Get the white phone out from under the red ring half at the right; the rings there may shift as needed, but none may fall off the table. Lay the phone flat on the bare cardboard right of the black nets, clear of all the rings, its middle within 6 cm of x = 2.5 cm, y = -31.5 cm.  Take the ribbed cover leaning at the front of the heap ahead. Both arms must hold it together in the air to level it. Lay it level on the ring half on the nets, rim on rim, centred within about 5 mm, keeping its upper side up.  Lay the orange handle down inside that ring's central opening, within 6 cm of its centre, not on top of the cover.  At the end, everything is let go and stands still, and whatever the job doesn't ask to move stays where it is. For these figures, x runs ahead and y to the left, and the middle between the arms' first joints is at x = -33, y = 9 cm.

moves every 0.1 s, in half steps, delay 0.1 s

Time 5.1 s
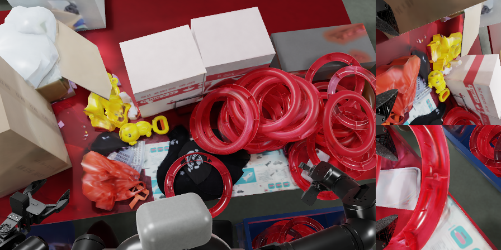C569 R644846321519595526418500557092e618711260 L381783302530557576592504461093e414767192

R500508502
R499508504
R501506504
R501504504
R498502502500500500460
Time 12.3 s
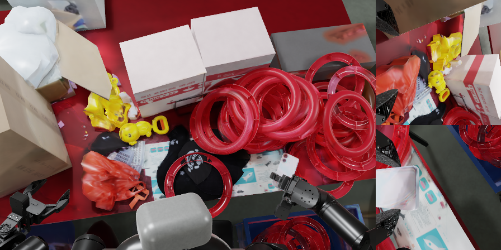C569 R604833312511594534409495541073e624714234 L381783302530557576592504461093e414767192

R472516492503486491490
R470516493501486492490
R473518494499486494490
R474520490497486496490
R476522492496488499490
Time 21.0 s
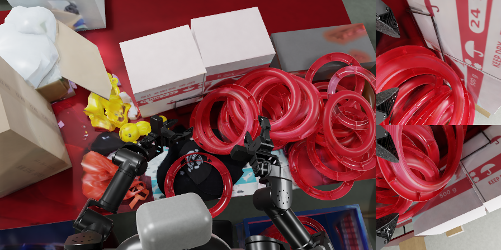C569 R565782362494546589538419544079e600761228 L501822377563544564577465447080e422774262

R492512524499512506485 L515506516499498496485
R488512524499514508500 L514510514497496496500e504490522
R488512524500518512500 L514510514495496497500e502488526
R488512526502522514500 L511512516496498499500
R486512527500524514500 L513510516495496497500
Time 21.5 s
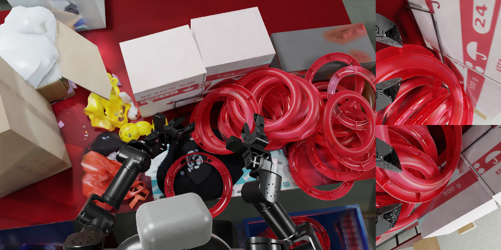C569 R564786368505546589552423537056e589768236 L504824381563544564578462451057e425772267

R488512524501526516500 L519508515495494493500
R488508526501526516500 L517510518495494493500
R490514524501526516500 L513512518495494495500e510488525
R492512528501526516500 L515510518495494495500e508486527
R494516523500524514500 L512516514496496499500
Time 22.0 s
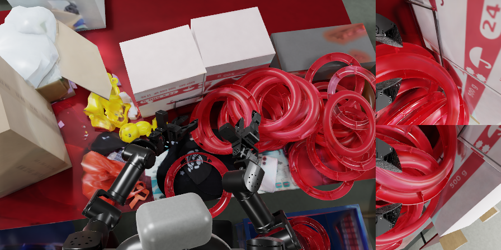C569 R563790374520548585570432522056e573775246 L508827385562544565578455457057e430770271

R496512525502522512500 L516516514495496497500
R500516522499514508500 L521512515
R504514524499506506500 L519512515
R510514523 L519514515e519480529
R511516520 L520516513e521476531
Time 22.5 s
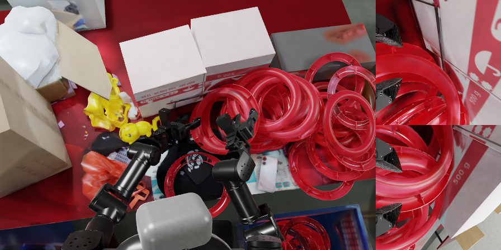C569 R563794379526549583576437514056e562777251 L512831389561544566578452460057e436767276

R513518516 L518520511
R513518516 L520520509
R510512511500500500460e513496506 L513510506500500500460
R505504503500500500460e515496506 L506502501500500500460
R502496502502500498460 L502498500500500500460
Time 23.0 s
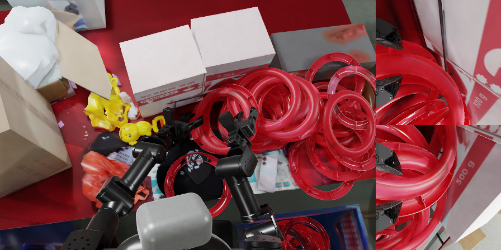C569 R566798382526549583576437513040e563777252 L516834391561544566578453459039e441763281

R496498503500500500461 L500500500500500500462
R498498502500500500461 L500500500500500500462
R498498502500500500461 L500500500500500500462
R491492495 L493492495
R484484490 L486486488
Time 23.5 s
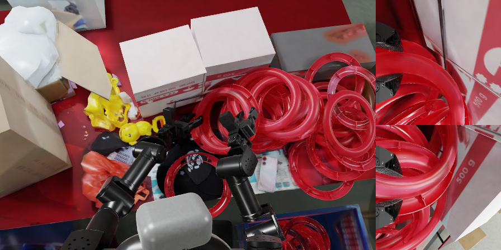C569 R565797382527549583576437513040e563776252 L515834391561545565578453459039e439764280

R480480489 L482482487
R482486487500498502490 L481484485e449510488
R484490486e512498498 L481486481498498502490e450506490
R487498482497498505490e514498498 L482488479
R489498482 L485486480501500506490
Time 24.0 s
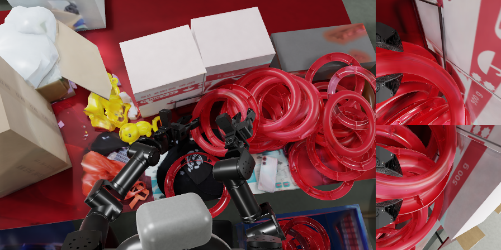C569 R561794378525550583577438514040e564776252 L511830386560546566579453460040e429767277

R489500482497498505490 L482488479499500506490
R489502482497498505490 L482490477
R489504482497498507490 L482490479499498504490
R491506479497498507490 L484492476497498507490
R493506481497498507490 L486490478497498507490e467496495
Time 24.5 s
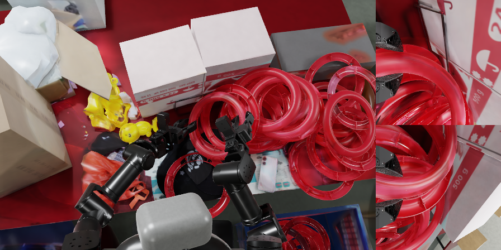C569 R559794374522553582579441516040e565777250 L507828381557550565582457462040e422768273

R493506481497498507490 L484490478497500507490e465494496
R493508479495500507490 L484490478499500506490
R493508479495500507490 L484490478499500506490
R493510479495498509490 L484492476497498507490
R493510481497498509490 L484490476497498507490
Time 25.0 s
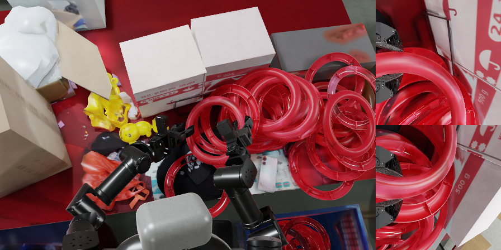C569 R557795369518556581583447518040e565777247 L503826374553555564585461464039e415768270

R493512481497498509490 L484490476497498507490
R493512479495498507490 L486492478497500507490
R495510479495500507490 L488490478499500506490
R495512479495498509490 L486490476499498506490
R495514479495498509490 L486492474497498507490
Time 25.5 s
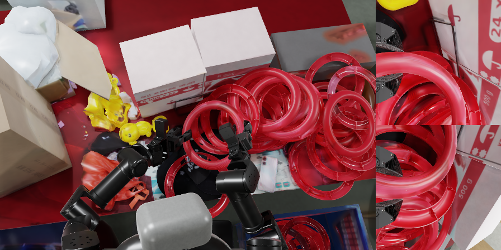C569 R555797364513560579586453521040e565778243 L499825368548561564588466466039e410768268

R495514479495498509490 L486492476497500507490
R495512479495500509490 L486490478497500507490
R494514477495500509490 L488492476497498507490
R495514479495498509490 L488492476497498507490
R495516479495498509490 L488492476497498507490
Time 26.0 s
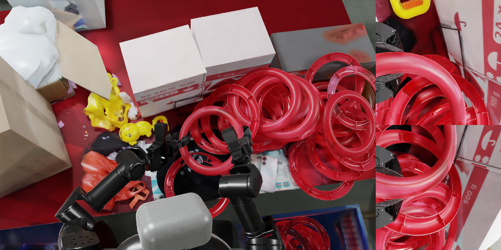C569 R554800359507563577589460524040e565779239 L496824361543566562590471468039e407768265

R493514479495498507490 L486492478497500507490
R492516477495500507490 L488492476497500507490
R492516477495500509490e490504477 L488492476497498507490
R494518477495498509490 L490494475497498507490
R494516477495498509490 L490492475497498507490
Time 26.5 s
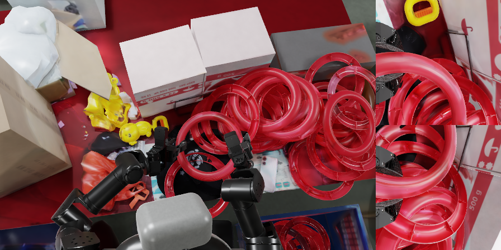C569 R552803355502566575591467526040e564779234 L493823355537571560592476470040e404768263

R492518475495498509490 L488492476497500507490
R492518475495500509490 L488492478497500507490
R494520475493500509490 L490494475497498507490
R494518477493498509490 L490494475497498507490
R492518475495498509490 L490494475497498507490
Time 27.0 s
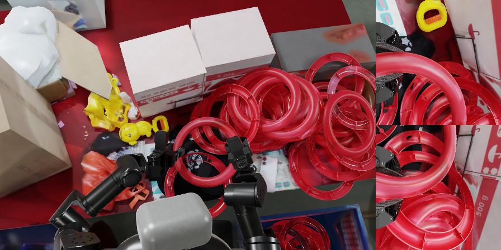C569 R550807349496569573592475528040e563779229 L490822348532575558594481473039e403768262

R492518475495498509490 L490494477497498507490
R492520475495498507490 L490496475497500507490
R492520475495498509490 L490494475497500507490
R492522473493498509490 L490494473497498507490
R494520473493500507490 L492496475497498507490
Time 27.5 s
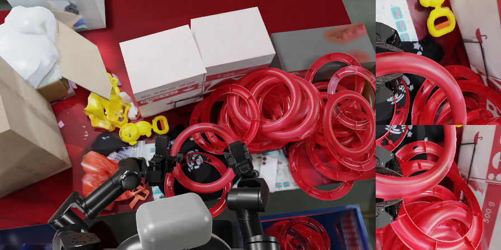C569 R548811344490570570593482531040e562779224 L487822341525579555596487474040e402768260

R492520473495500507490 L492496475497498507490
R492520473495498509490 L492496475497498507490
R492522473493498509490e510494476 L494498475497500507490
R492522473493498507490e513494478 L494500475497500505490
R492520473495498507490 L494500475497498505490
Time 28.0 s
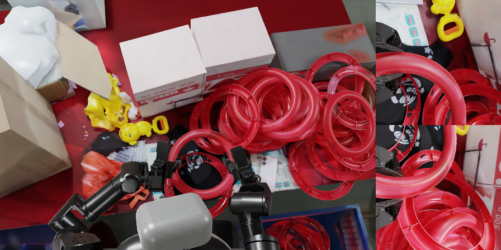C569 R547815338485572568594489532040e562778218 L484822334520583553597492476039e402769258

R492522473495498507490 L494500475497498507490
R493522471495498507490 L494500475497500507490
R491522471495498507490 L494502475497500505490
R491524471495500507490e512492476 L494502475499500504490
R492524473495500507490e517490477 L494504475499498504490
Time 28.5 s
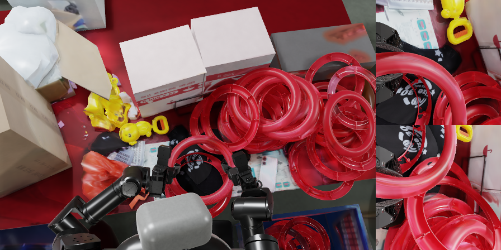C569 R545819333481573566594494534040e562777213 L482823328515585551597497477039e402770256

R494522473495498505490 L498504474496498503490
R494522473497498505490 L498506474496498503490
R494520475 L498508476
R494522475494498503490 L498508476
R494520477e518490485 L497508480500500502490
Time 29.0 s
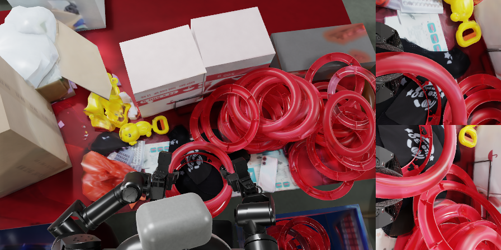C569 R543823327478573564594498535040e564775207 L480825322511586549598500479039e401771253

R495518481e522490484 L499506482
R497516482 L501508484
R497516482 L500508486498498498490
R497516484 L500510488
R498514486498498502490 L500508490
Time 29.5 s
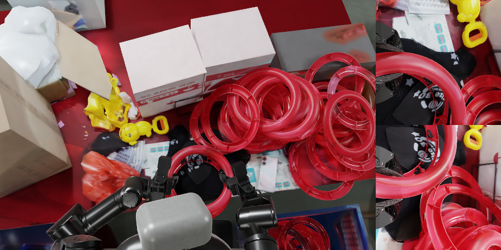C569 R542826324477574563593499536040e567773204 L480827318510587548598500480039e400771250

R498514488e521490491 L501506492
R498514486e523490494 L503504491
R498510488 L503504493
R498510490 L503504495
R499512492 L504504497
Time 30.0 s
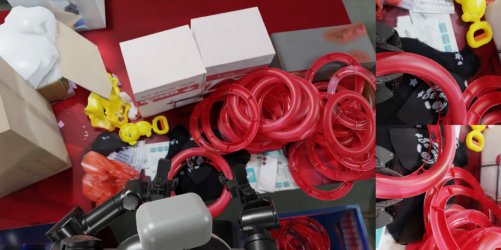C569 R542828322476574563593500536040e569772202 L479829316510587548598500480039e400771248

R499512492 L504506497
R501514492e518494497 L503506495
R499512492e522492498 L503506495
R501512492 L503506495
R501512492 L503506495
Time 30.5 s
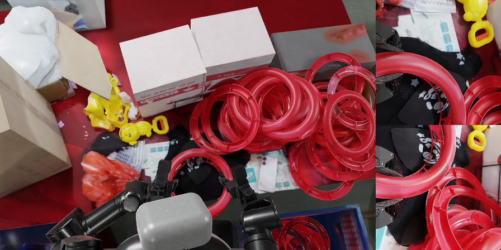C569 R542830322476574563593500536040e571771201 L479831315510587549598500480039e400772247

R501514492 L503506495e508506489
R501512492 L504506497e508506489
R501512492 L504506497
R501512494e516494499 L504506497
R501510494e518494501 L504504497
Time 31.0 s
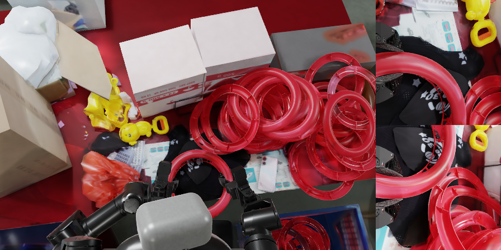C569 R542831321475574563593500536040e572771201 L479832315510587549598500480039e401772246

R501508494 L504502497
R501506494 L504500499
R501506496 L504500499
R501504496 L504500499
R501504496 L504498499
R499504496 L504498501
R499504496
R499504496
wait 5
R500512498 L502508500
R500524498 L502520500
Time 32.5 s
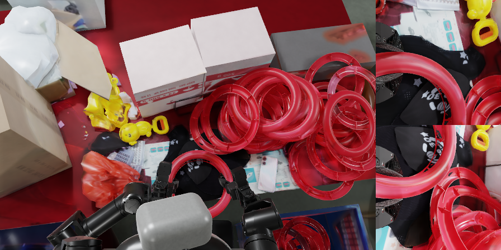C569 R542833321476574563593500536040e574770201 L480833315510587549598500480040e401772245

R499528494 L501526496
R497526494 L499524494
R497520494 L499518496
R497516496 L500514498
R498508498500500500519e511498502 L500508498500498500519
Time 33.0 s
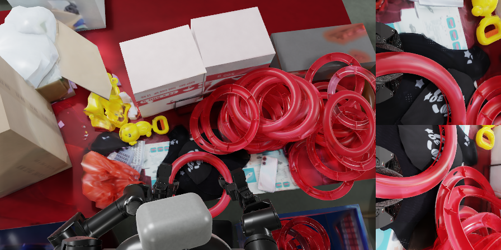C569 R543838320476574563593500536040e574770200 L480838314510587549598500479040e401773244

R498504498500500500519e511498502 L500504498500498502519
R496498501500498502517 L500502498500500502517
R501492508502500500507 L491506495500500502508
R506490511 L489508496
R504488512 L489510494
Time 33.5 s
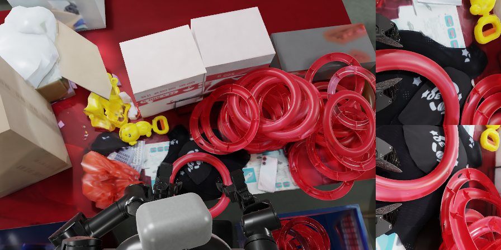C569 R542840318475575561593501537057e575769201 L481838315511586550598499480058e402773244

R502490510 L493508495
R503496508 L493506495
R504486501 L495492495
R505476493 L497478494
R504472489 L501468494
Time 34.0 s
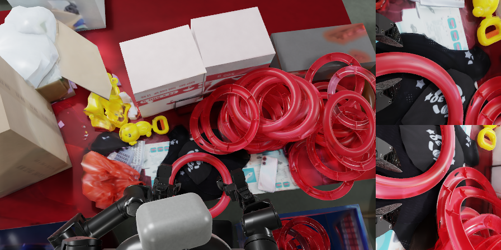C569 R542836319476574563593500536057e575769200 L480837313510587549598500480058e401773244

R504474489 L499470494
R509476491500500500512 L499476496
R515476494500500502512 L498480498
R519478493500500500510 L498482498e505504493
R519478495 L500482498e507504491
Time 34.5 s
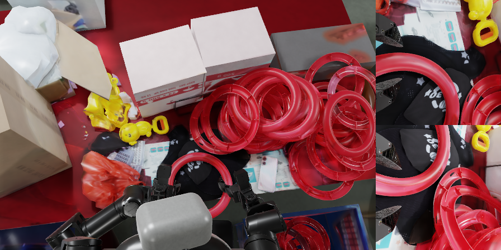C569 R545830318476574563593500536069e577767198 L479831312510587549598501480058e400772243

R515478495 L502482498
R517478495 L502480498
R519476495 L502482498
R512486496 L500488500
R506494499 L500494500
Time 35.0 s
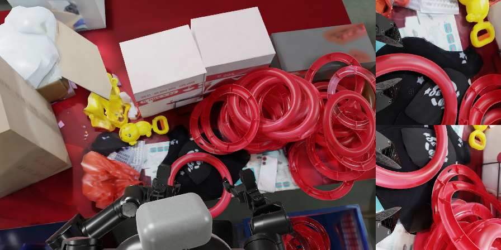C569 R549825317476574563593500536070e578766197 L479828311510587549598500480058e400773243

R499500496
hold
R497502496
hold
Le500500502
L504496499497498496500e497498507
L512492498494494491500e492494511
L516490497494492487500e488490516
L515488495492490485500e483488519
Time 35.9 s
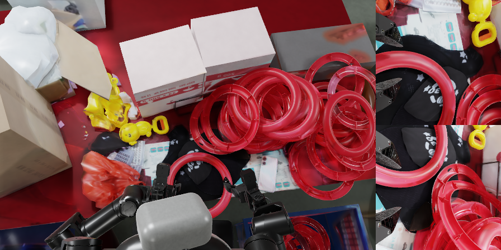C569 R549825317476574563593500536070e579766197 L481826310513588547599493484058e399771244

L515488494487486482500e479484522
L513488494485482480500e478482524
L509488492483480481500e476478524
L503490491481476483500e474474526
L495494493477474483500e472472527
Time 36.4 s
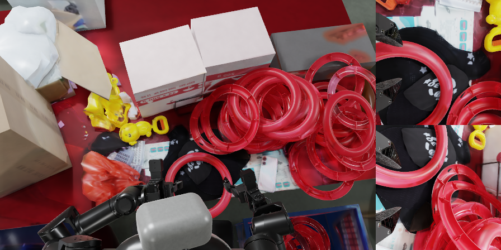C569 R549825317476574563593500536070e579766197 L484823308521591536597475506058e393766249

L484500490475470486500e470470525
L472502492476466490500e469466523
L466506489474466492500e469466523
L458512491473464494500e471464521
L448514490473460498500e473464519
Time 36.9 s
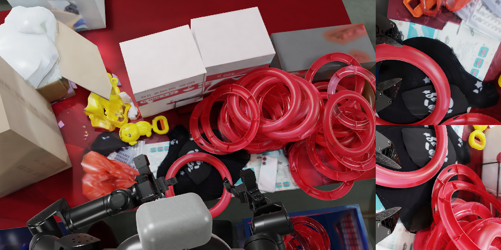C569 R549825317476574563593500536070e579766197 L478824305523595521588471538058e386759255

L442516489474460502500e474466516
L439518486474462504500e476466514
L435518486477462508500e477468510
L435516486481464509500e479470507
L439514484483468509500e481472505
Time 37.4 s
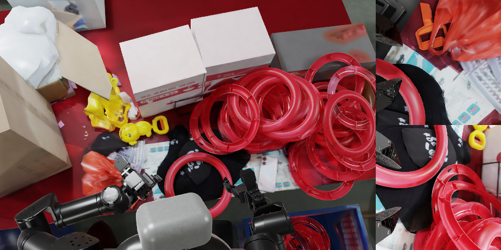C569 R549825317476574563593500536070e579766197 L461829300514599503565489575058e379751258

L445512483485472508500e484476503
L455508485487478508500e488482502
L468506489491484506500e492486503
L481502495496490503500e494490501
L492500501e496496501
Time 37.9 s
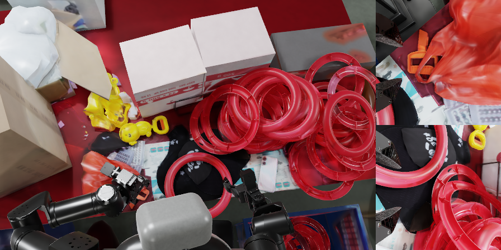C569 R549825317476574563593500536070e579766197 L450831297509599495550500586058e376746259

hold
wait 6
L502512500
L504524499
L506530497498502500500
L506532497
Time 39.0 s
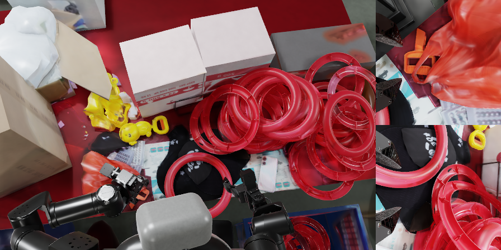C569 R549825317476574563593500536070e579766197 L451834297509600495550500587058e377747259

L504532499
L506530497
L505530495e508504509
L505530495e508504509
L502530498
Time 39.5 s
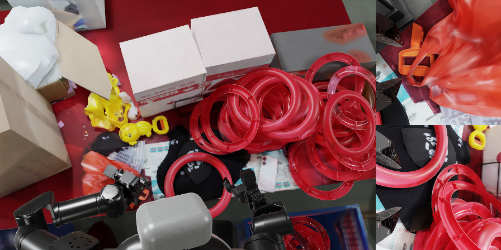C569 R549825317476574563593500536070e579766197 L451842297509599495550500586058e379749260

L504530497
L503518495500502500460
L503506495500502500460
L504502499500502500460
L502502498500500500460
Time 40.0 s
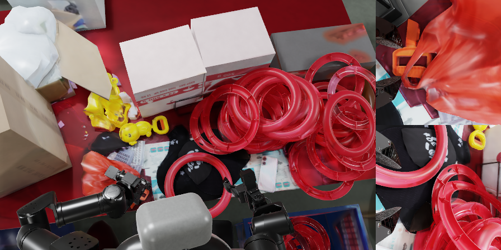C569 R549825317476574563593500536070e579766197 L452846297509600495551500586051e380750260

L502502498500500500460
L503494493
L505488491
L509490482
L512496476
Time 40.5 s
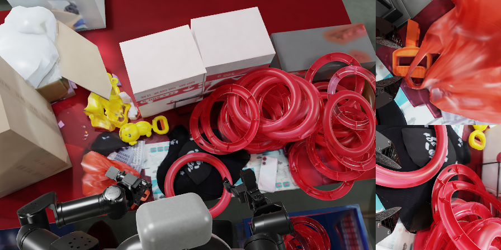C569 R549825317476574563593500536070e579766197 L453844296508600496551500586051e380750260

L514500473
L516498473
L516498473
L516498473
L516492475498508500490
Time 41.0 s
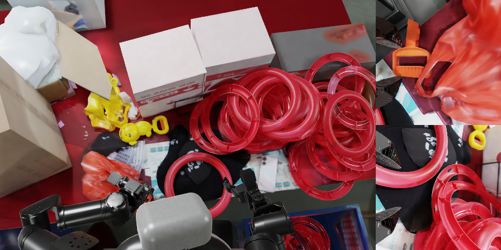C569 R549825317476574563593500536070e579766197 L456844290508600495551500586051e381752259

L517486477498514500490
L516488485500512498490
L511484492502520498490
L508478497500530500490
L504472501500530500490e493472530
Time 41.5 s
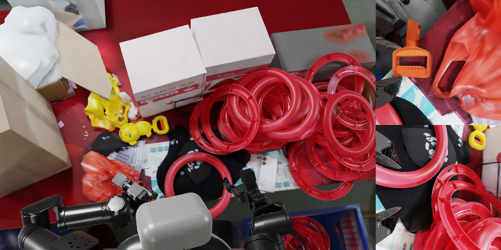C569 R549825317476574563593500536070e579766197 L459841286508599493563500578051e381751260

L505470505502528500490e495472529
L503476506502522502490
L505476505502516500490
L507474505500516500490
L505474503500514500490
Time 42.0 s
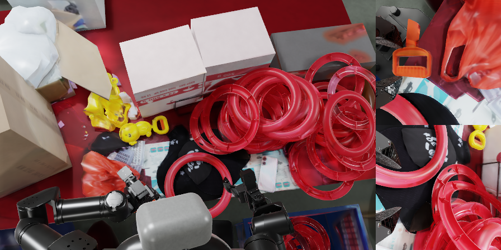C569 R549825317476574563593500536070e579766197 L460834286506599491578501562051e380746265

L507472507502510500490
L509470505500510500490e500478524
L509474507500508500490e500476526
L509474509502506500490
L509472503
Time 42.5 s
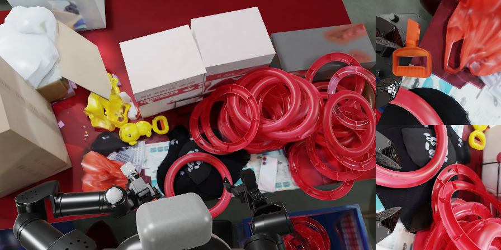C569 R549825317476574563593500536070e579766197 L462828287505599491583501556051e380742269

L509472503
L507484505
L505494505e502488512
L502496502e500490510
L500496502
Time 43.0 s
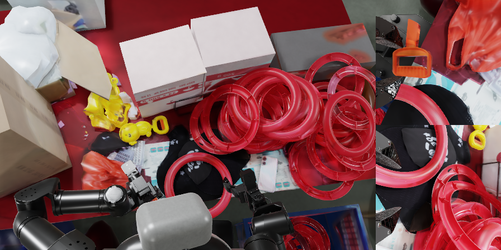C569 R549825317476574563593500536070e579766197 L463825287505599491583501556051e380741271

hold
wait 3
L507502505500502500490e505502507
L527508514500506498490e522508523
L554514524498510498490e547516543
L580518534498514498490e573520561
